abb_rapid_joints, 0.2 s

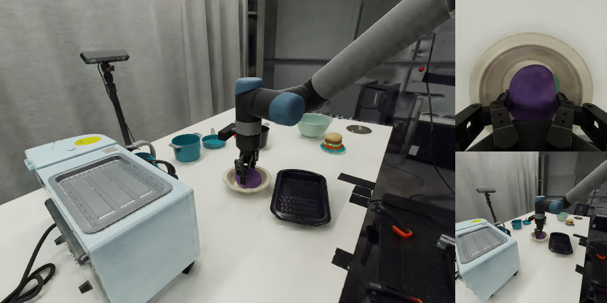R joints -198 -65 108 -133 -90 -22, 581 -49 40, 0 0 -100, 6 -100 0, 52. Camera 288 501 446, 50 -74 -45, -84 -54 -3
MoveAbsJ [-198.2,-64.8,107.6,-132.6,-89.9,-21.9], vmax, fine, tool0;
g_MoveTo 51.6;

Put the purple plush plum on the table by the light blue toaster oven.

MoveAbsJ [-195.8,-69.7,107.6,-127.8,-89.9,-19.5], vmax, fine, tool0;
g_MoveTo 11.3;
